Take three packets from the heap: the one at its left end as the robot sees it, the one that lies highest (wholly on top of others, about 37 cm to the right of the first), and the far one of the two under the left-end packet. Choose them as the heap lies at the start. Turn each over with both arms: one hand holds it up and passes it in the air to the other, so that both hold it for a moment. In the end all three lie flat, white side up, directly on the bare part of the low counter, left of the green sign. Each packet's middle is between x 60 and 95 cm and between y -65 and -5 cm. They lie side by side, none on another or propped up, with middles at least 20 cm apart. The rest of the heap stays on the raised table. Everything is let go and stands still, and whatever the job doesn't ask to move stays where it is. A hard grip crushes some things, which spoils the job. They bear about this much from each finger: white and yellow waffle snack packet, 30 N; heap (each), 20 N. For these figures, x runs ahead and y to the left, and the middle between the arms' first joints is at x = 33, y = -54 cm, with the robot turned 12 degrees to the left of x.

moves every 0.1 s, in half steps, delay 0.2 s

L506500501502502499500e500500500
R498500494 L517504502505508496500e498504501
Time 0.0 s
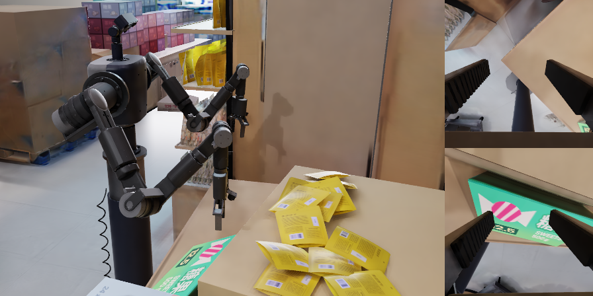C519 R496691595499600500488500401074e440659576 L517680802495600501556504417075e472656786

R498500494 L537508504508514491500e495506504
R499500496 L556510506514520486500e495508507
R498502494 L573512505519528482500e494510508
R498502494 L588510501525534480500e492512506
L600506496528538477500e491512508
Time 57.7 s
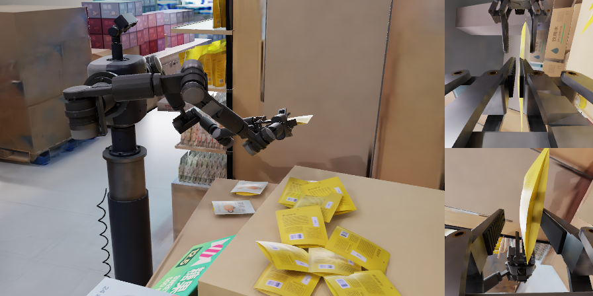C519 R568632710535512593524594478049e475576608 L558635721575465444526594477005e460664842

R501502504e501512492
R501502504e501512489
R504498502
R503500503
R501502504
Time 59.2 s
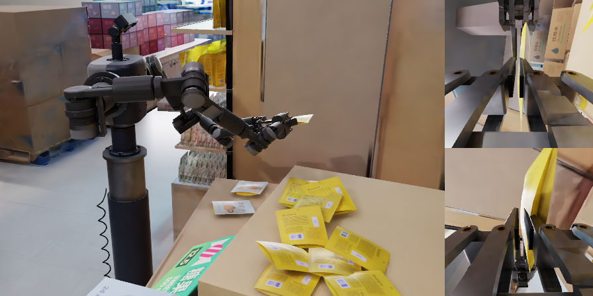C519 R570631713535512593525594479008e475580607 L558635720575465444527594477005e460664842

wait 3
L500502500500500500540
L498502501500500500540
L498502501500500500540e484516493
L498500501500500500531e484516493
L501500502500498500519
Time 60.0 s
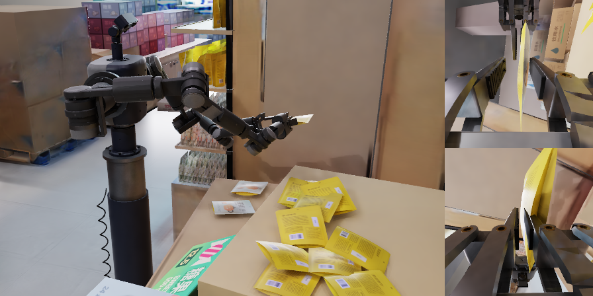C519 R570631713535512593525594479008e475580607 L558635721575465444527594478035e460664842

L500500500500500500510
hold
hold
hold
L491510518e491500515
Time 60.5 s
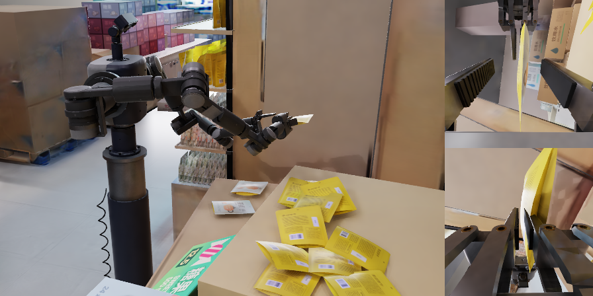C519 R570631713535512593525594479008e475580607 L557636721575465444526594478065e457666842

L470534561500498500500e469494556
L441558608504496502500e443480601
L414568629505498503500e427460629
L400558625505500503500e427444629
L409544600507504505500e439440606
L437528562504504505500e462454570
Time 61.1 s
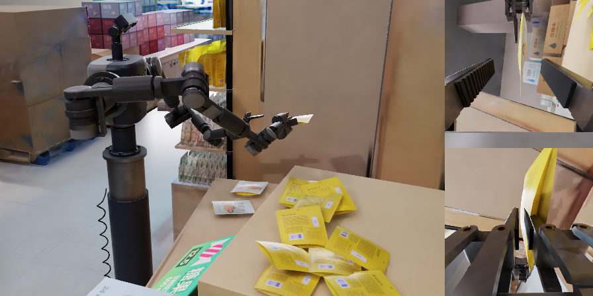C519 R570631713535512593525594479008e475580607 L544644742576465445527594478065e447661860

L473514524e484478528
L494504505
hold
hold
hold
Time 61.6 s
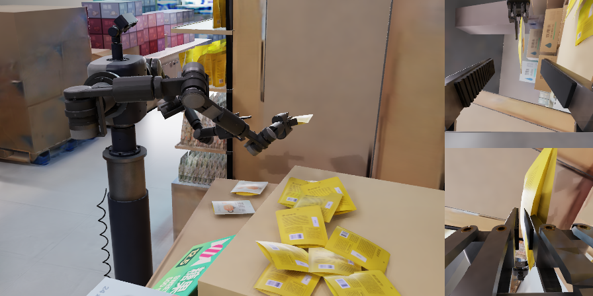C519 R570631713535512593525595479008e475580607 L533648753576468443525595480065e439653874

R493508501502500506500e500502497
R475530507514500520500e501522492
R449560516527500540500e504552486
R423588519542498561500e504580479
R404600519555500577500e500606474
R393608515565502589500e492626471
R386602505574504600500e479642468
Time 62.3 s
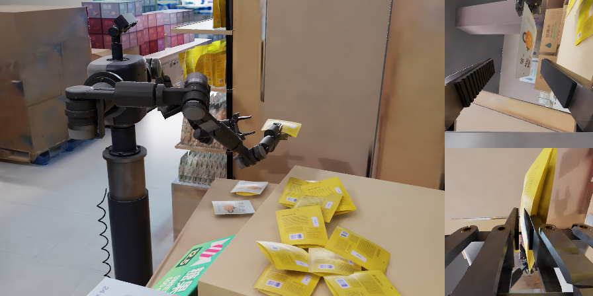C519 R557644717532500595490599503008e475592604 L533649753576468443525595480065e439653874

R387600491580508608500e465652467
R393596473587512613500e447658466
R399598456592518613500e429662467
R404604439591524612500e414656470
R405612425591526609500e398646470
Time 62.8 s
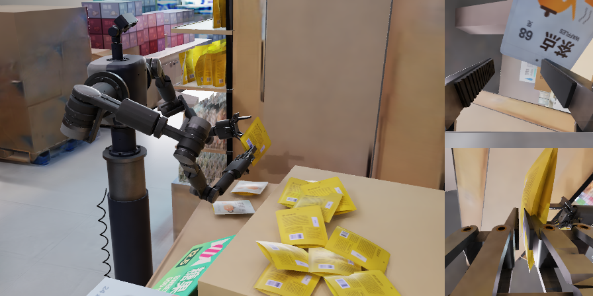C519 R532664716549474583426539555008e470624596 L533649753576468443525595480065e439653874

R405618412589532603500e386632471
R399624407583538595500e379618475
R391624408576540587500e377600479
R385618413567540579500e380582479
R386604420557540567500e387564481
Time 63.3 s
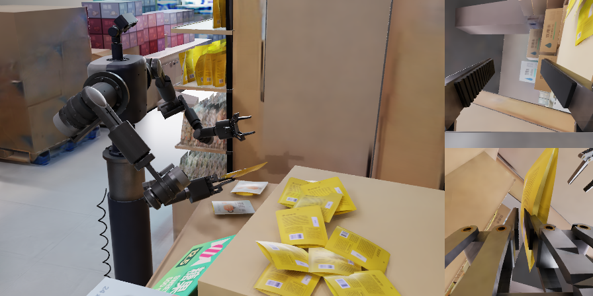C519 R509691696589489544464423553008e444660590 L533649753576468443525595480065e439653874

R393590432547536557500e399550487
R406572448537530545500e417534487
R429548460525522531500e438522491
R455528480515512519500e462512495
R482512491506506508500e483506498
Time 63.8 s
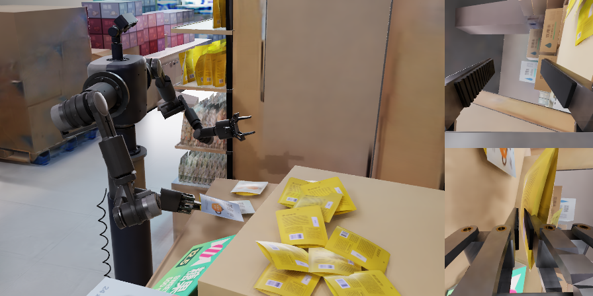C519 R481717676594531515531405506008e417676585 L533649753576468443525595480065e439653874

R496502498
hold
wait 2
R500510497
R499520493
R498524491
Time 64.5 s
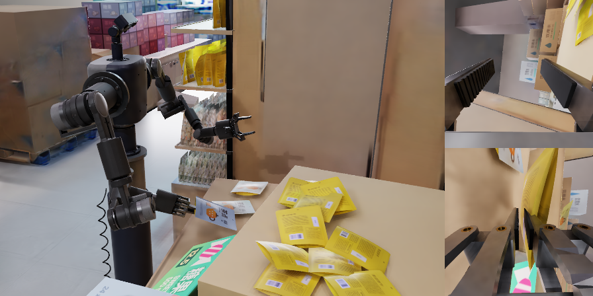C519 R477720674592536512536407500008e413677585 L533649753576468443525595480065e439653874

R498522491e513496500
R498522491e517494502
R501520492
R500516497
R500514500
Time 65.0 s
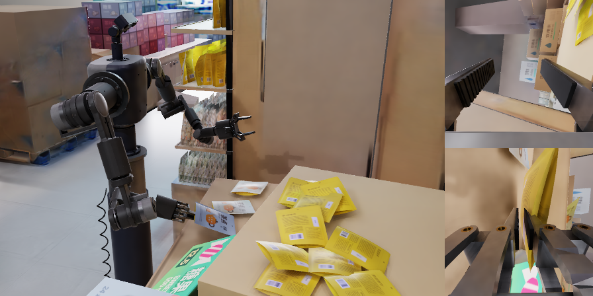C519 R476726671592536512537407499008e414676584 L533649753576468443525595480065e439653874

R500510500500500500536
R500508500500500500536e518496506
R492510499500500500527e516498507
R486508501499498498508
R482510500
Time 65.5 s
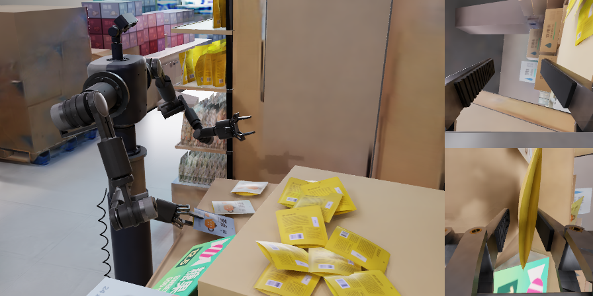C519 R476729671592537512537407500038e415676585 L533649753576468443525595480065e439653874

R480512498
R475510497
R472506497
R470504498e499502506
R472502497e502502506
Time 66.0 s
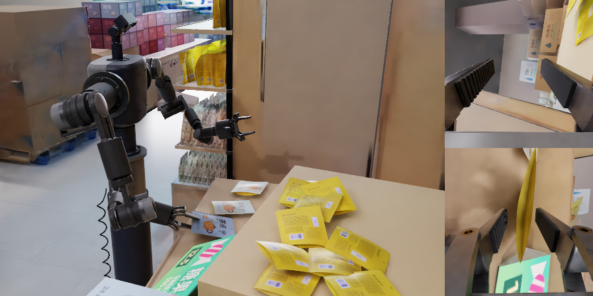C519 R472731670593536512536407500042e413677585 L533649753576468443525595480065e439653874

R483500501
R484498500
R482496500
R482498500
R483492498
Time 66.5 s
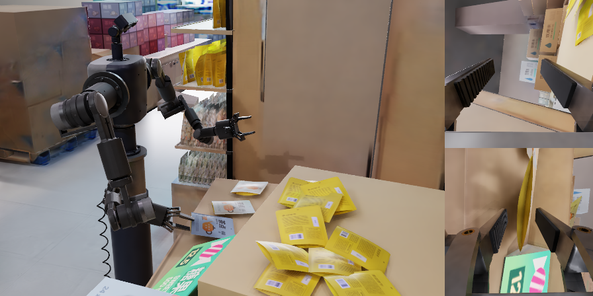C519 R466731669593536512536407500042e413678586 L533649753576468443525595480065e439653874

R482482500e509498505
R487488500e516498507
R495482504
R496474501
R496472501
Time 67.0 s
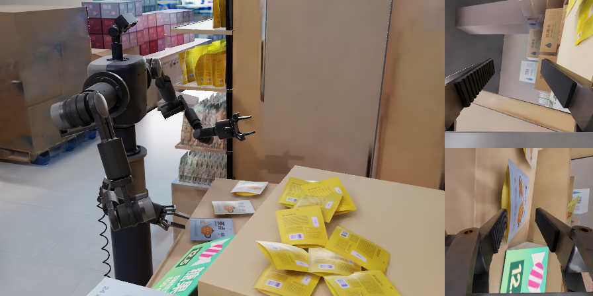C519 R462728669593536512536407500042e413678587 L533649753576468443525595480065e439653874

R497474500
R500484500e515496506
R500496500e513498507
R503498503
hold
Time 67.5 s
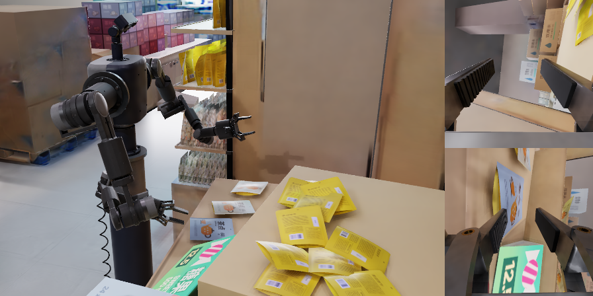C519 R461723669592536512537407500042e415677586 L533649753576468443525595480065e439653874

hold
R501476494498500491500e500500500
R498428481499498473500e498498494
R490396475500498462500e498498488
R485416479499498470500e498498491
R490466490500498487500e499498496
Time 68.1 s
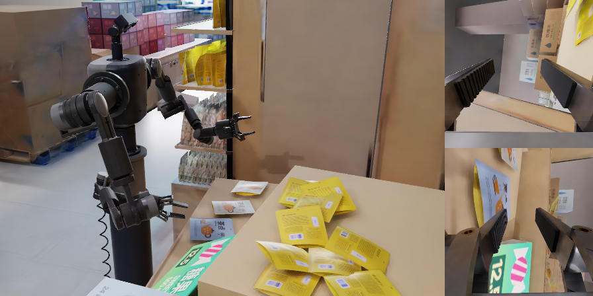C519 R461712667597523512523403500042e415677586 L533649753576468443525595480065e439653874

R496496498
hold
hold
hold
hold
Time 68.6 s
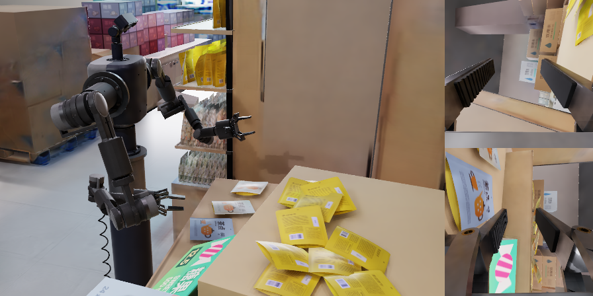C519 R460704665598513513513401501042e415677586 L533649753576468443525595480065e439653874

hold
hold
hold
hold
hold
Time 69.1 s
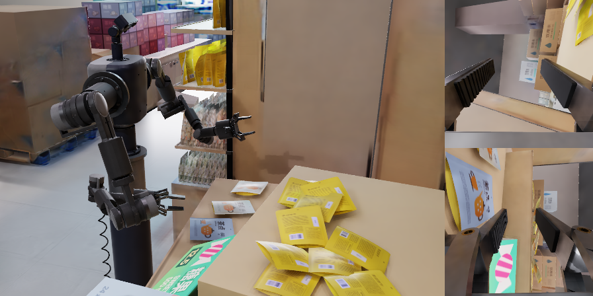C519 R460704665598513513513401501042e415677586 L533649753576468443525595480065e439653874

hold
hold
hold
hold
hold
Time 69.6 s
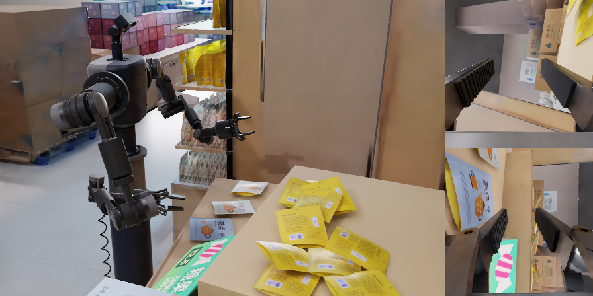C519 R460704665598513513513401501042e415677586 L533649753576468443525595480065e439653874

done
